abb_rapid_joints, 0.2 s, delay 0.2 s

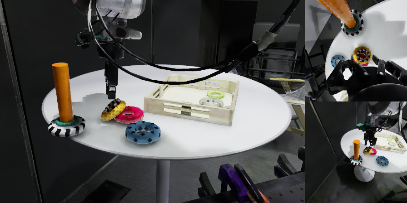R joints 27 42 -8 -93 18 126 105, 601 255 75, -18 10 -98, 98 -8 -18, 74. Camera -159 380 366, 88 -30 -38, -32 -95 1
MoveAbsJ [26.9,42.5,-7.6,-93.0,18.2,126.4,105.2], vmax, fine, tool0;
g_MoveTo 73.7;

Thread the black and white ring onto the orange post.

MoveAbsJ [25.2,44.2,-5.8,-93.8,20.8,129.9,102.3], vmax, fine, tool0;
g_MoveTo 73.9;
